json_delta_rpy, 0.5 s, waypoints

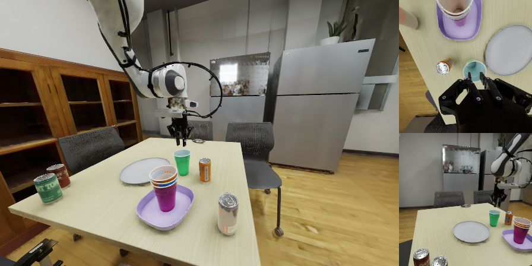R 650 -68 176, 2 -1 -100, 18 98 0, 30. Camera 101 -292 388, 94 22 -27, 22 -97 -3

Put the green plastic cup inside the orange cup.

{"arm": {"position": {"x": 9.8, "y": 3.3, "z": -26.4}, "rotation": {"roll": 0.5, "pitch": 1.6, "yaw": -1.0}}}
